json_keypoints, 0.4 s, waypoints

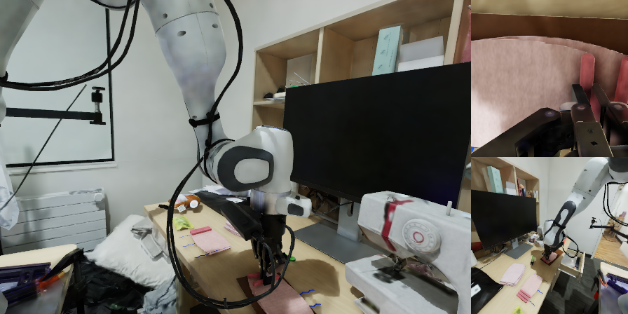R 529 -107 21, 0 -1 -100, 12 99 -1, 8. Camera 206 -477 374, 52 84 -15, 85 -52 3
{"arm": {"points": [528.6, -106.7, 141.0, 526.8, -121.4, 21.1, 530.2, -93.4, 20.9]}}

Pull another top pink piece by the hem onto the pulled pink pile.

{"arm": {"points": [522.4, -55.3, 185.5, 520.7, -65.4, 65.5, 522.5, -45.1, 65.5]}}
